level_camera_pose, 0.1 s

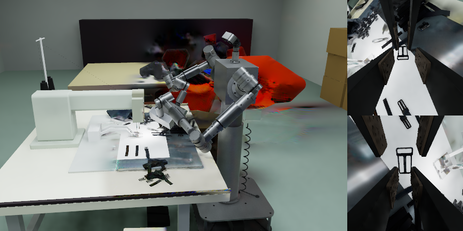R -50 749 1831, -45 87 -18, -82 -33 47, 18. L -62 729 1791, 8 74 67, 82 33 -47, 34. Camera 839, 0 34 94, 100 0 0
R487687708455587482418467547018 L485682698508574567582533453034

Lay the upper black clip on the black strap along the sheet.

R487687708455587482418467547015 L485683698508574567582533454034
